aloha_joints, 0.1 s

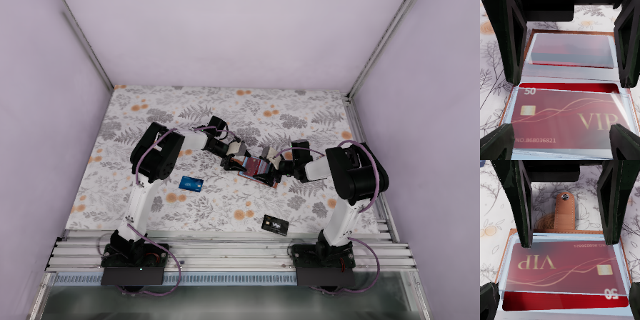R joints 13 109 37 23 -48 -41, 327 -107 24, 27 82 -51, 95 -31 0, 88. L joints -29 136 86 -15 61 63, 349 -55 21, -24 -87 -43, -96 27 -1, 66. Camera -110 4 850, 49 -4 -87, 0 -100 4
[-0.508, 2.380, 1.499, -0.253, 1.070, 1.091, 0.70, 0.221, 1.907, 0.646, 0.404, -0.846, -0.716, 0.94]

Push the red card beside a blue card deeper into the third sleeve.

[-0.508, 2.385, 1.495, -0.268, 1.031, 1.096, 0.70, 0.225, 1.904, 0.639, 0.416, -0.821, -0.709, 0.94]
